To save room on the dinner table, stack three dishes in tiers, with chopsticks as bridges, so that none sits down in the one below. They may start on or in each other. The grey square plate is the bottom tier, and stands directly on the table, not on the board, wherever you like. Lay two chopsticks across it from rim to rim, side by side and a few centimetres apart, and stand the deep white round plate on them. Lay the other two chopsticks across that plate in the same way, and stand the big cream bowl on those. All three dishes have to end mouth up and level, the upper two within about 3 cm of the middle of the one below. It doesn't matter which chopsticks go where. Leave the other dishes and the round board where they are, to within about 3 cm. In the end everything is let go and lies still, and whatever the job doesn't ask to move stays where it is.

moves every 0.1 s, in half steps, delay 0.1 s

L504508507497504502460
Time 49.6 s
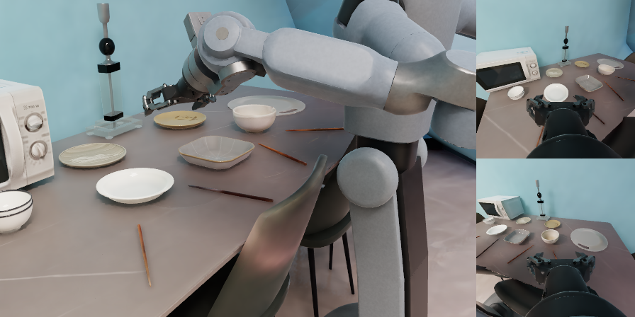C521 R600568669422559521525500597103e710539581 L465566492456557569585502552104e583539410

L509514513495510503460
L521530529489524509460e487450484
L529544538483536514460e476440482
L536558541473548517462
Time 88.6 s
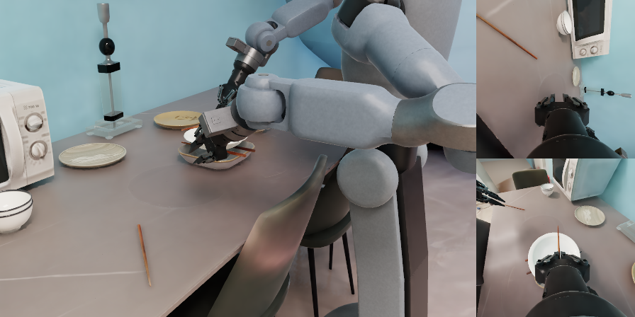C521 R484605602453581464439499579006e595503657 L476599512451562562461421548025e589551416

R494502502
hold
R497496499
R497496499
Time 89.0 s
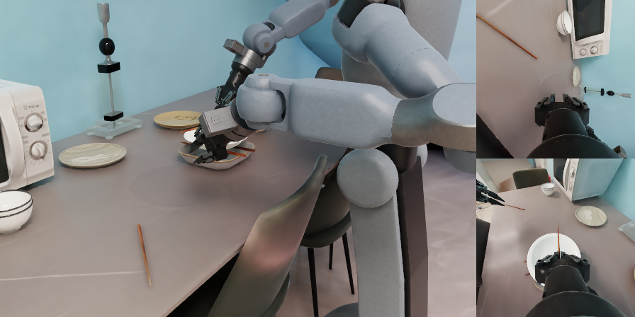C521 R483606602453581464438499579006e593502656 L476599512451562562461421548025e589551416

R497496499
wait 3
R500508500
R502518499
R503526501
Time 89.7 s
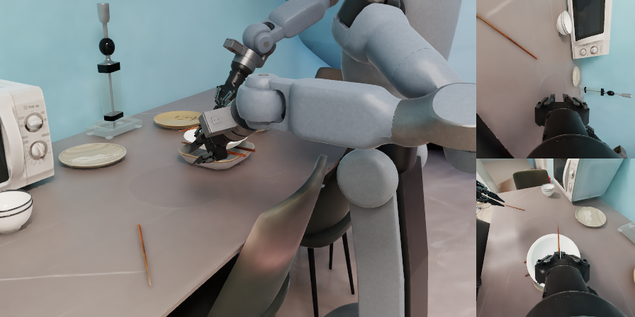C521 R482606602453581464438499579006e593502656 L476599512451562562461421548025e589551416

R504524502
R501518502
R503514501
R502508499
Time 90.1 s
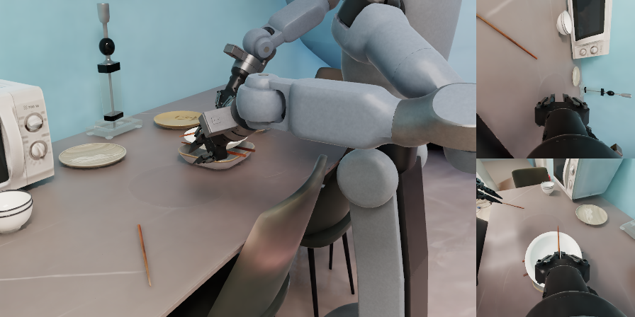C521 R482610602453581464438499579006e592504656 L476599512451562562461421548025e589551416

R503506501e495492496
Re495492496
hold
hold
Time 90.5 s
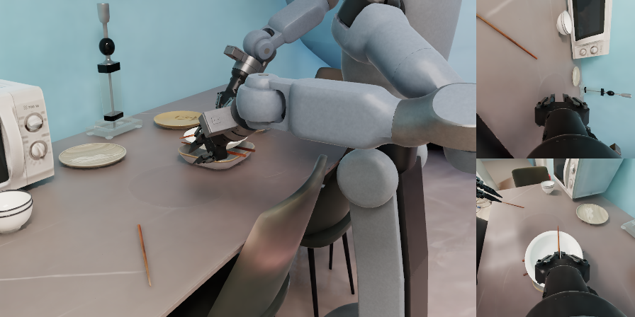C521 R483611602453581464438499579006e591503656 L476599512451562562461421548025e589551416

hold
R500500500500500500514
R500500500500498500514
R500500500500498500512
hold
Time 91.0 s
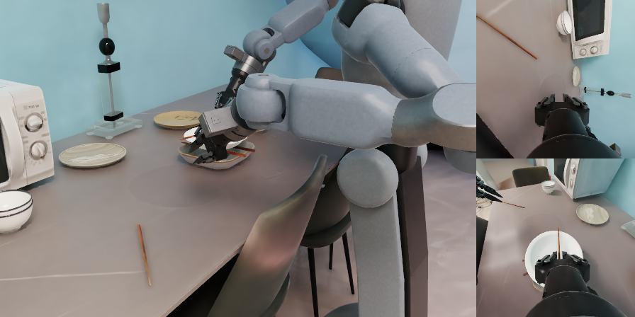C521 R483611602453581464438499578016e591503656 L476599512451562562461421548025e589551416

hold
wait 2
R500486500 L496498491497504502500
R500472500 L493496481493510504500
R507456507 L485500458488524510500
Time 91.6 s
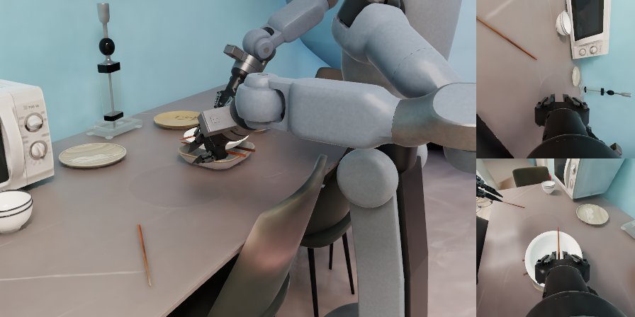C521 R483609602454581464437499578019e592502656 L475598511451562562463421550025e588550416

R516448514 L480504439482534516500
R544456543 L473512429479534519500e465436468
R570470564 L477514439480534517500e457430466
R595484588 L485518448478534514500
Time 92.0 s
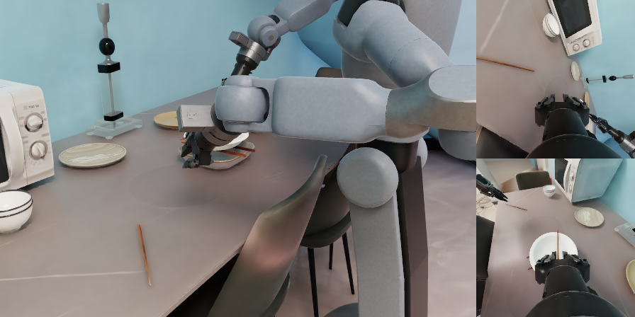C521 R489600608453581464437499578019e601497658 L471598501459563565487425565025e583542412

R604486590 L486518452480530513500
R604488595 L489518457481532515500e433382474
R603488593 L490522454478534514500e435398485
R602486596 L488526448475540516500
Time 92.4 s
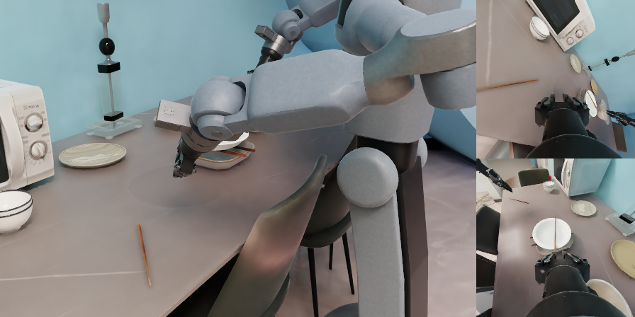C521 R509598627454581464437499578019e624495661 L468600493466567566513434574025e572524406

R602486596 L484526446474546522500
R590488587 L481528441472550523500e437450502
R577490579 L479528442472550523500e434448505
R553492556 L481532441470552524500
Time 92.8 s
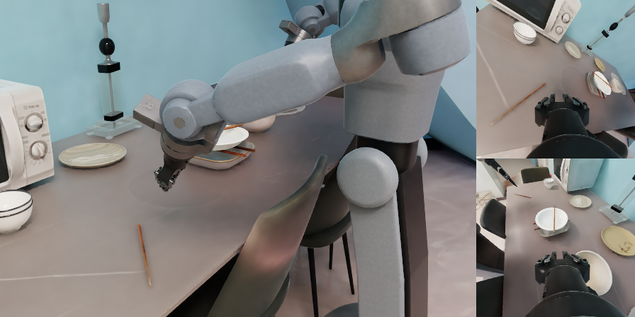C521 R529596645454581463437499577019e644497660 L464605483477575562549454574025e560513405

R536494541e541518493 L480534439470552524500
R519496521e524514496 L477536439471552526500
R509498513 L475542435470554527500e466516503
R505500504 L478546436472548523500e475528502
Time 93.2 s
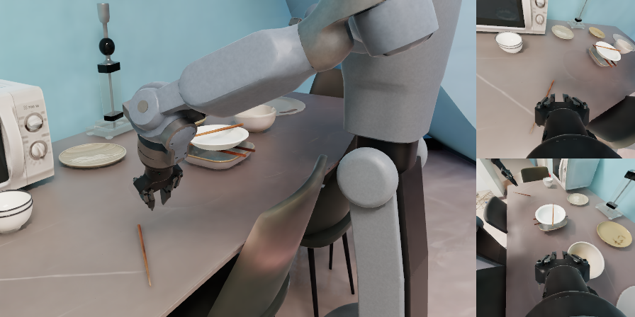C521 R536595652454581464437499578019e651499659 L460612470484584552582481554025e550509407

L475540450480542520500
L484534460485528514500
L490528470490516507500
L497520481495510503500e502528499
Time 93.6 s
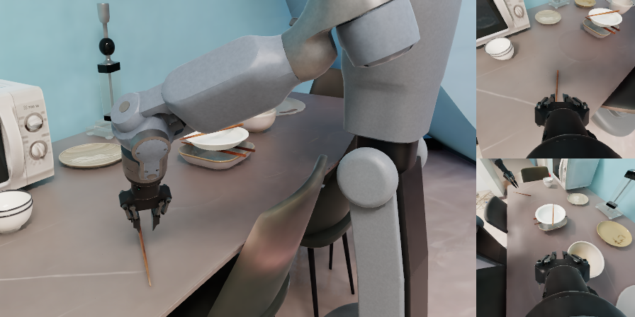C521 R536595653454581464437499578019e652499659 L456618461485588545595499532025e546512407

L498512489497506502500e506532498
L496504498
hold
hold
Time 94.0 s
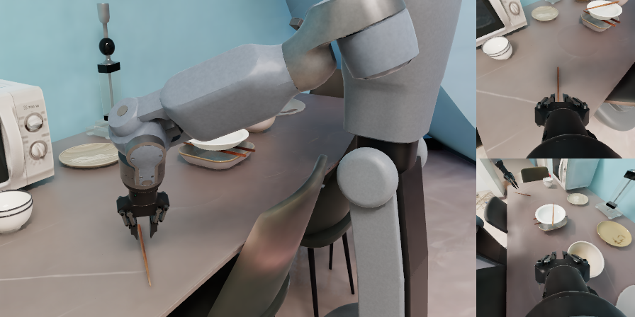C521 R536595653453581464437499578019e652500658 L456620459486589543596501529025e546515407

hold
L499512506
L498522511
L494540523
L491554530
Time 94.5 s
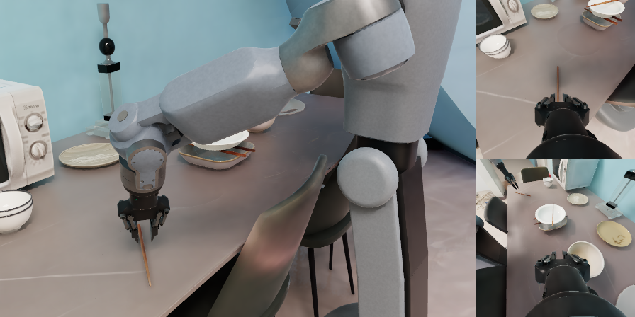C521 R536594653453581464437499578019e652500658 L455624460486589543596501529025e544516407

L495546525
L496530517
L495518510
L497512509
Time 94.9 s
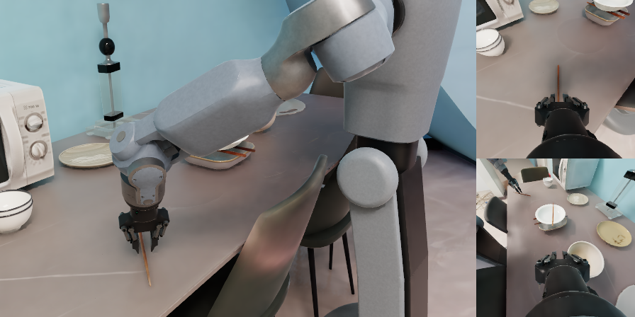C521 R536594653453581464437499578019e652500658 L454632464486589543596501529025e538517409

L498506504
hold
hold
hold
L501502502500500500475
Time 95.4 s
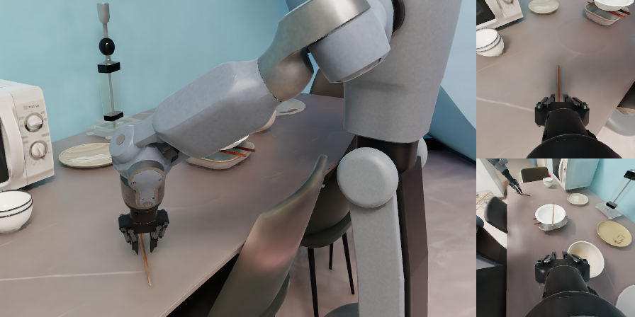C521 R536595653453581464437499578019e652500658 L454633465486589543596501529025e537517409

L501502502500500500475
L500502500500500500484
L500500500500500500495
L500500500500500500495
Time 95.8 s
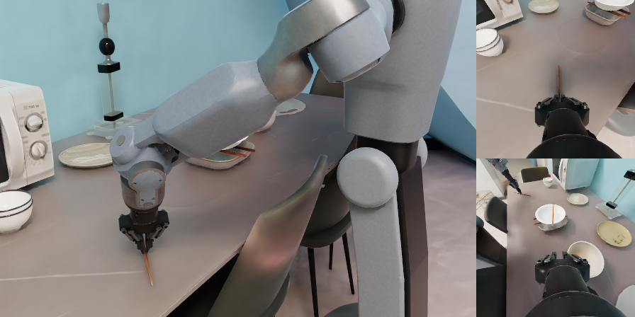C521 R536595653453581464437499578019e652500658 L454633465486589543596501529006e537517409

L500500500500500500495
L501488502
L500474504500502500495
L508456535502508499495
L517448563500512500495
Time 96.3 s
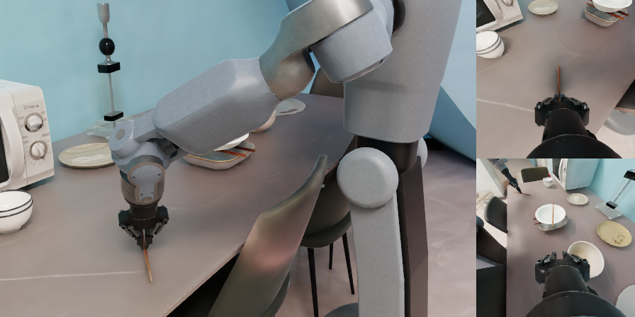C521 R536595653453581464437499578019e652500658 L454630466487589543596501528006e538517409

L528446603501520502495
L535448625503526501495
L541454640502534499495
L537458643502536499495
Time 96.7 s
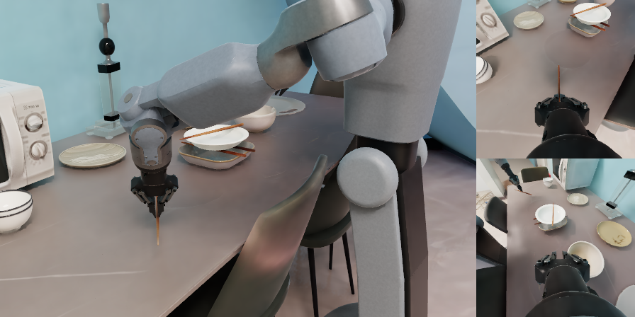C521 R536595653453581464437499578019e652500658 L459620486493589544599501514006e535517410

L537462643503538501495
L537464638501540502495
L539464637500542500495
L537464638500542500495
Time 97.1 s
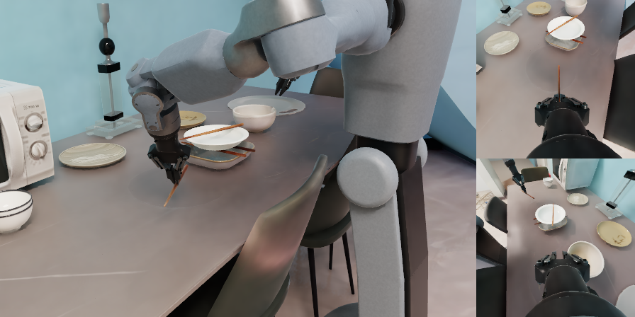C521 R536595653453581464437499578019e652500658 L467614514505589545599501486006e520517417

L536464636501540502495
L536464634503542501495
L535464632502542499495
L531464632501538502495
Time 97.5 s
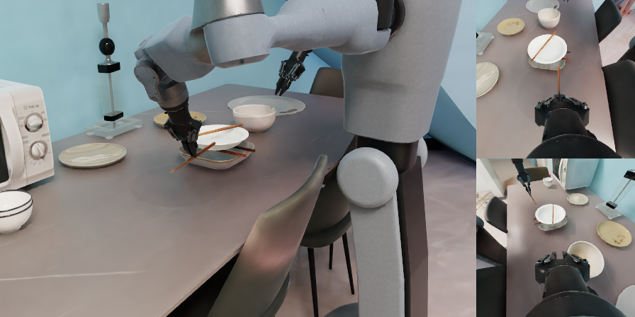C521 R536595653453581464437499578019e652500658 L475607542519589541590501457006e500517433

L530464635501536502495
L532466634500536500495
L530474635502532499495
L527480635502528499495
